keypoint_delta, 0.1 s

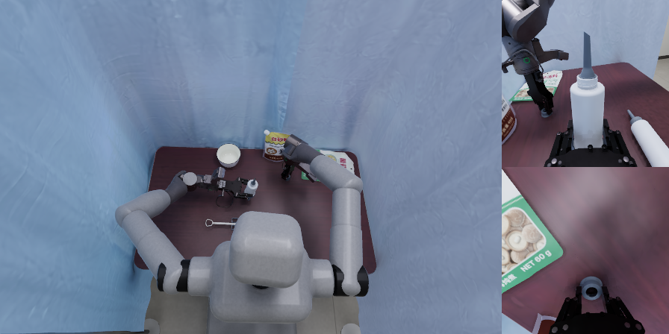R 203 1263 654, 0 100 0, -66 0 -76, 30. L 23 1168 531, 98 14 -11, -12 7 -99, 43. Camera 1285, 2 88 48, 100 -2 0

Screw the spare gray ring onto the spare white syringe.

R500494499480500478519501523 L500500500505497543495503457
